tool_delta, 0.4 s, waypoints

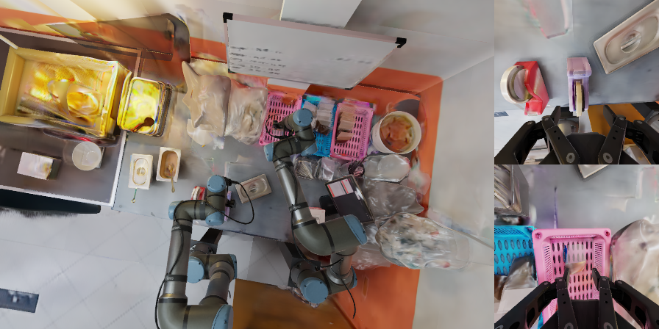R 177 1330 264, -19 98 2, -97 -19 16, 49. L -128 1319 -140, 0 92 -38, 98 -7 -17, 87. Camera 1449, 0 100 6, 100 0 0

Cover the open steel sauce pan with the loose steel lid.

R500500499500500500475 L500500500500500500501
